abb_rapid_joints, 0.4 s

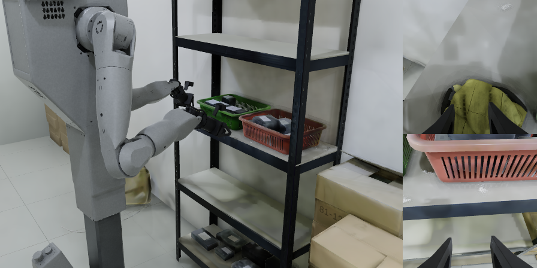R joints 19 -23 11 119 -34 -30 -34, 496 -258 489, 85 -14 -50, -17 -99 0, 37. L joints 10 5 -10 -90 34 44 -42, 685 213 472, 71 23 -67, 32 -95 1, 32. Torso joints -75. Base. Camera -707 -1443 1096, 63 70 -34, 75 -67 0
T_ROB_R: MoveAbsJ [19.1,-22.6,10.5,118.7,-34.0,-30.2,-34.2], vmax, fine, tool0;
T_ROB_R: g_MoveTo 37.2;
T_ROB_L: MoveAbsJ [10.4,4.8,-10.4,-90.4,34.2,44.3,-42.0], vmax, fine, tool0;
T_ROB_L: g_MoveTo 32.3;
Set_torso [-74.7];
Set_base [0.0,0.0,0.0];

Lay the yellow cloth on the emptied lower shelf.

T_ROB_R: g_MoveTo 37.9;
T_ROB_L: MoveAbsJ [11.2,5.2,-10.9,-87.4,33.7,42.2,-40.9], vmax, fine, tool0;
T_ROB_L: g_MoveTo 33.3;
Set_base [0.0,-0.3,0.0];
